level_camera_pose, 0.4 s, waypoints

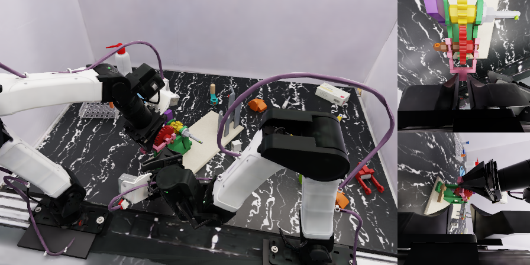R -92 592 517, -53 19 82, 5 -97 25, 47. L -142 596 577, 26 92 30, 77 -1 -64, 20. Camera 716, 0 69 72, 100 0 0
R477648379447519582505403525047 L465649394526592530577499436020

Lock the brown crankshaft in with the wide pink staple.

R477648379447519582505403525048 L468647398528591531576498435000
